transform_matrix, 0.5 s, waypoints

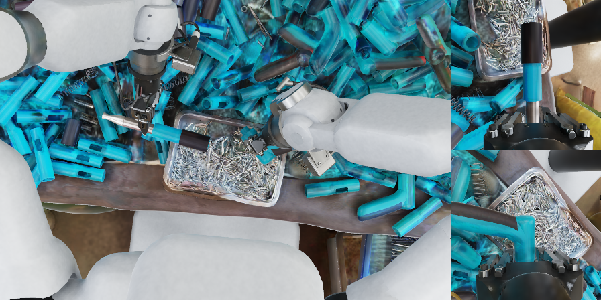R 328 -67 114, 6 28 -96, -71 68 16, 33. L 332 153 116, -47 8 -88, -87 16 47, 21. Camera 115 -30 1260, 16 1 -99, 9 -100 0
right matrix: -0.697 -0.714 0.056 0.328 -0.675 0.681 0.284 -0.067 -0.241 0.160 -0.957 0.114; gripper: 0.033
left matrix: -0.177 -0.867 -0.466 0.332 -0.984 0.158 0.081 0.153 0.003 0.473 -0.881 0.116; gripper: 0.021

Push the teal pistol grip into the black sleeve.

right matrix: -0.412 -0.908 -0.070 0.308 -0.893 0.387 0.230 -0.065 -0.182 0.157 -0.971 0.117; gripper: 0.000
left matrix: -0.176 -0.868 -0.465 0.328 -0.984 0.160 0.074 0.130 0.010 0.471 -0.882 0.116; gripper: 0.000
